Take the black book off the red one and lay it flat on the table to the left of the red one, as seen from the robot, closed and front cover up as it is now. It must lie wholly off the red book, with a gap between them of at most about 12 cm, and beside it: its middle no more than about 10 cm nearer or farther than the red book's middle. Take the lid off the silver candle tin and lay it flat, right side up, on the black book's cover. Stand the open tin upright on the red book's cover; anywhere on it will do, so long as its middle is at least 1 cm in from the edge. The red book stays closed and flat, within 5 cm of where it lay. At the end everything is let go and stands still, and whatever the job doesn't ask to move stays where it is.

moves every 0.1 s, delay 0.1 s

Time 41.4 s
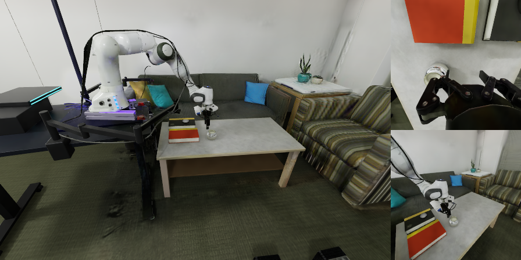C530 R526676560501600500491500600089e445530540

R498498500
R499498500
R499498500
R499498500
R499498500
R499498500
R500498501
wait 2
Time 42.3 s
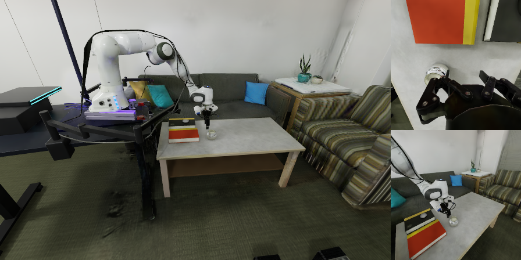C530 R526676560500600499491501600089e445529541

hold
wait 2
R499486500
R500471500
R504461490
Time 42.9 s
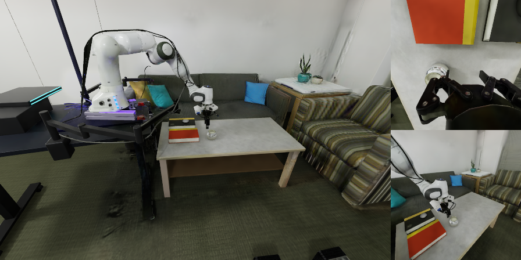C530 R526675560500600499491501600089e445528541

R508457480
R513468463
R516481450
R518495445
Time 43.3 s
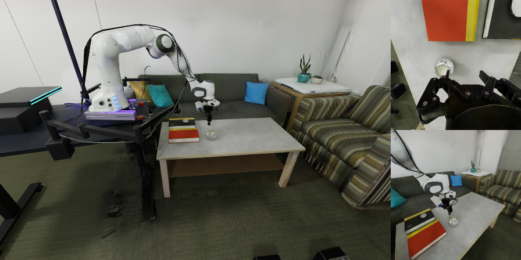C530 R530664554501600498492502600089e447519541

R520505444502498501500
R516517462502497501500
R511526480502497500500
R508532497502497499500
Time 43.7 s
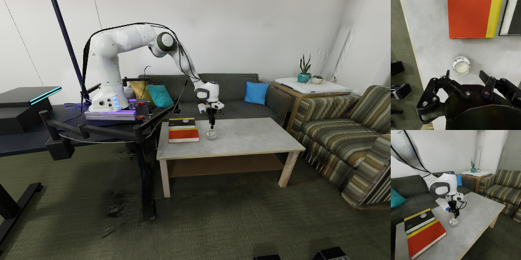C530 R534663537499600497493503600089e451517534

R507536507502497499500
R508536509502497498500e504538485
R510534507503498498500e504537484
R512526505503499498500
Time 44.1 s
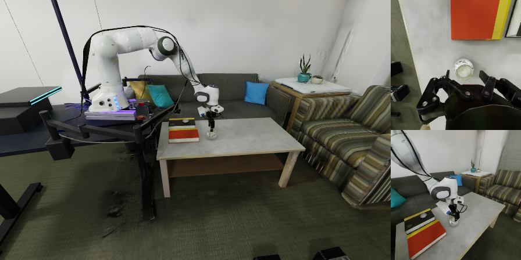C530 R532670537498600497491503600089e452523533

R515518503503500497500
R514513503502500497500
R512510504502500497500
R511510504502500497500
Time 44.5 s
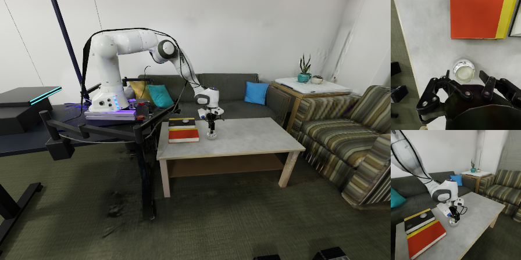C530 R533673537498600497491502600089e452526531

R510510503502500498500
R510509503502500498500
R509506503
R508502503
